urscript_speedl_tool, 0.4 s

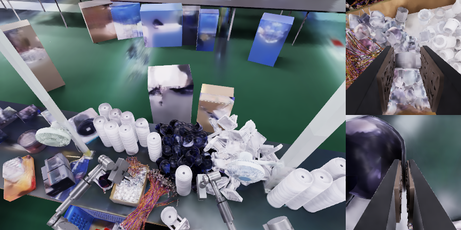R 158 1347 449, -4 99 10, 1 10 -99, 3. L -336 1264 519, 34 94 0, -33 12 -94, 23. Camera 1433, -1 75 66, 100 2 0

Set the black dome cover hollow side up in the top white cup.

speedl(in_tool([0.001, 0.038, 0.002, -0.51, -0.04, 0.03]), a=5) # right
rq_move(255) # right
speedl(in_tool([0.000, 0.000, 0.000, 0.00, 0.00, 0.00]), a=5) # left
rq_move(198) # left
